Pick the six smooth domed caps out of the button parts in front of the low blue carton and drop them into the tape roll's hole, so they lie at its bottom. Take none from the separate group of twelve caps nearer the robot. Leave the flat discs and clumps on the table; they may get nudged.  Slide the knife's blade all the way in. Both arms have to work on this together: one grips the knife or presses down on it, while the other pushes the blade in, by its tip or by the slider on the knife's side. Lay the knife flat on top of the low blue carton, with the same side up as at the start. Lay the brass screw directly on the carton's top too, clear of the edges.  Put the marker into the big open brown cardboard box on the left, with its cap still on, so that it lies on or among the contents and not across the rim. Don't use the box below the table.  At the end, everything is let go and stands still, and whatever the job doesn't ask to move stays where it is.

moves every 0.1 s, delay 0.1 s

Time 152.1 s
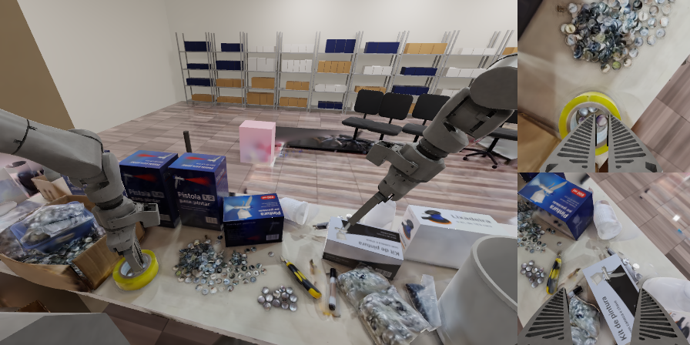C531 R578607371477594526576500565119e631530284 L409646352499600499540500408019e398495299 E500530

L497500501
L499499503e495504497
L499499503e496504497
L498502498
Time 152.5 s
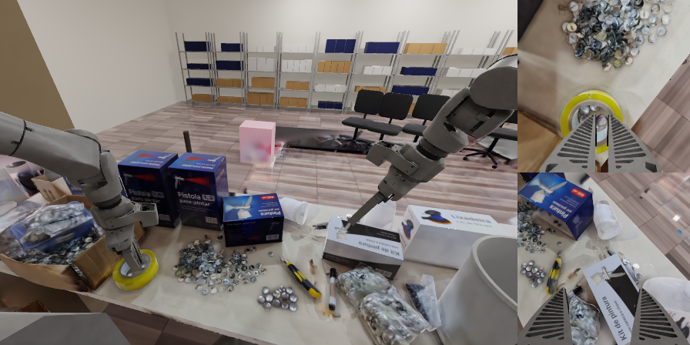C531 R578607371477594526576500565119e631530284 L409646352499600500540500408019e397496298 E500530

hold
hold
hold
hold
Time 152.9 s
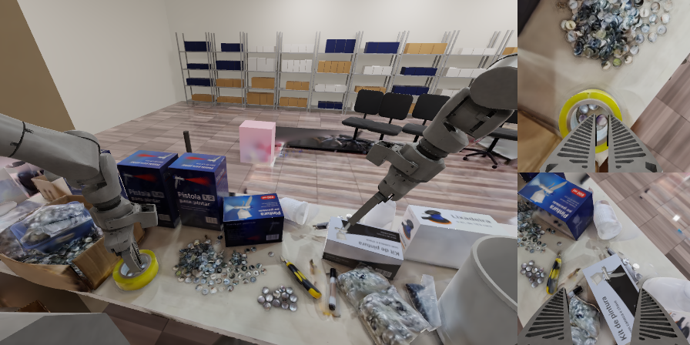C531 R578607371477594526576500565119e631530284 L408646352499600500540500408019e397496298 E500530

hold
hold
hold
L500500500500501500514
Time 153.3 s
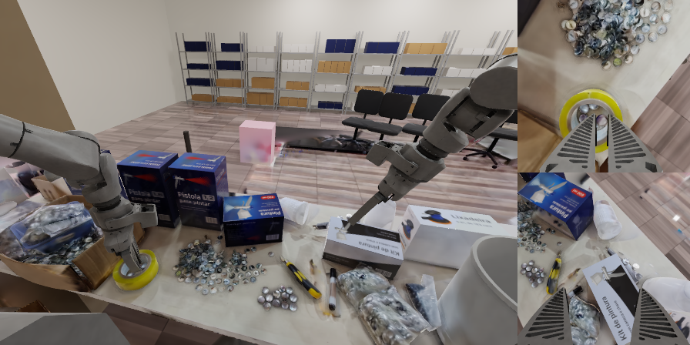C531 R578607371477594526576500565119e631530284 L408646352499600500540500408019e397497298 E500530

L500500500500501500509
hold
hold
hold
